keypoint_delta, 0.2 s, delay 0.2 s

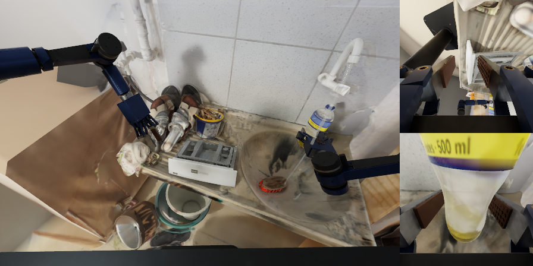R 484 528 534, 34 26 90, 94 -1 -35, 64. L -169 486 443, 43 83 -34, 28 24 93, 39. Base. Camera 619, 0 71 71, 100 0 0

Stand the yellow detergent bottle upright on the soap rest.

R421491540497514495488515503 L500500500502502504499499495 B500500500
